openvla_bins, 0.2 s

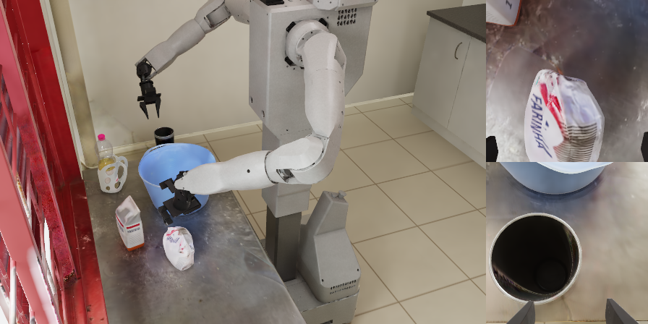R -399 -204 2208, 22 97 -10, -94 18 -28, 44. L -229 189 1723, -26 58 77, 76 -37 53, 89. Base. Head 0 61. Camera 1307, 0 -83 -56

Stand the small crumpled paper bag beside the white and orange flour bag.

128 128 128 128 128 128 127 126 130 123 126 128 130 254 128 128 128 128 128
